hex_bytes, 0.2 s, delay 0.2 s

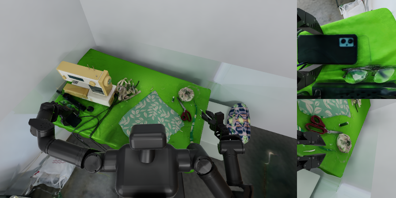R 381 1171 539, -24 53 81, 96 1 28, 23. L -627 1273 537, 1 100 0, 58 -1 82, 85. Camera 1275, -2 87 49, 100 2 0

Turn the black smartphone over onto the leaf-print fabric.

800800800800800800C6781A7867F380080080058E
